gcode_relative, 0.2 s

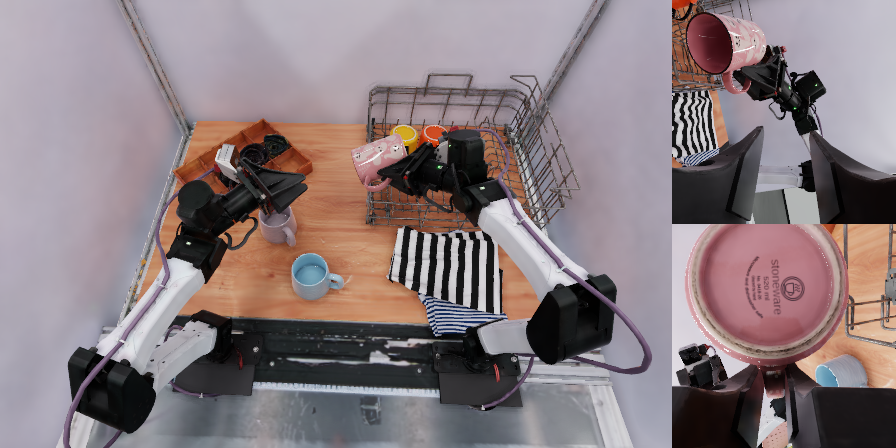R 337 -76 273, 61 68 -40, -10 -43 -90, 15. L 249 106 350, 66 -75 10, -19 -3 98, 43. Camera -199 11 928, 52 3 -85, 4 -100 -1

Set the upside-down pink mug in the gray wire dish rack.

T1 G91 G1 X12.6 Y-16.2 Z-1.6 A-2.6 B-0.7 C-0.6 S0.0
T2 G91 G1 X1.4 Y0.1 Z2.4 A1.6 B0.2 C-0.1 S41.7
